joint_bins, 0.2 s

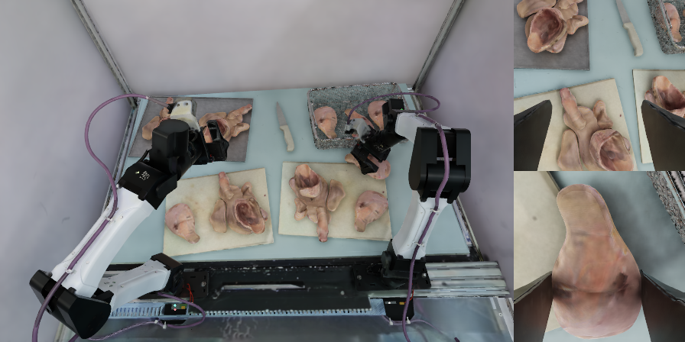R joints -6 111 74 -43 -21 -60, 376 -319 30, 22 33 -92, 82 -57 -1, 78. L joints -30 58 61 -30 -13 -20, 292 167 288, 86 -25 -44, -16 -96 23, 83. Camera -200 16 931, 53 4 -85, -2 -100 -6

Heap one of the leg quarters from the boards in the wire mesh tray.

127 124 134 121 128 128 161 128 128 128 128 128 128 255
